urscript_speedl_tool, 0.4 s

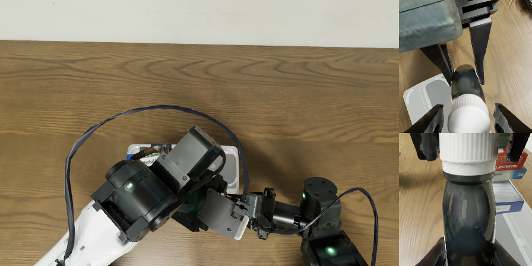R 69 597 48, -92 31 25, 22 -14 97, 31. L 35 531 45, 51 86 -4, -41 21 -89, 37. Camera 765, 0 94 34, 100 0 0

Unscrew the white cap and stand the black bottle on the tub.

speedl(in_tool([0.000, -0.002, 0.002, 0.00, 0.00, 0.00]), a=5) # right
rq_move(189) # right
speedl(in_tool([0.002, -0.001, -0.003, 0.01, -0.31, 0.01]), a=5) # left
rq_move(120) # left
